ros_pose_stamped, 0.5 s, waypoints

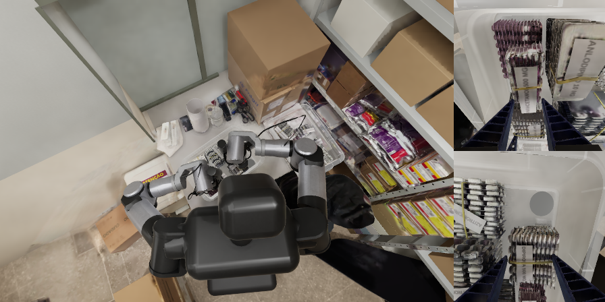R 337 -40 93, 8 -11 -99, -79 -61 1, 66. L 270 54 88, 13 -20 -97, 84 54 0, 44. Camera 20 26 1229, 33 -1 -95, -9 -100 -2
right_pose: {position: {x: 0.3369, y: -0.0401, z: 0.0933}, orientation: {x: 0.897, y: -0.437, z: 0.061, w: 0.034}}
right_gripper: {position: 0.0664}
left_pose: {position: {x: 0.2704, y: 0.0543, z: 0.0878}, orientation: {x: 0.475, y: 0.872, z: -0.058, w: 0.104}}
left_gripper: {position: 0.0436}

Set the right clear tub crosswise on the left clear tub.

right_pose: {position: {x: 0.3503, y: -0.0713, z: 0.1606}, orientation: {x: 0.916, y: -0.393, z: 0.074, w: 0.020}}
right_gripper: {position: 0.0659}
left_pose: {position: {x: 0.2748, y: 0.0338, z: 0.1561}, orientation: {x: 0.526, y: 0.837, z: -0.067, w: 0.133}}
left_gripper: {position: 0.0435}
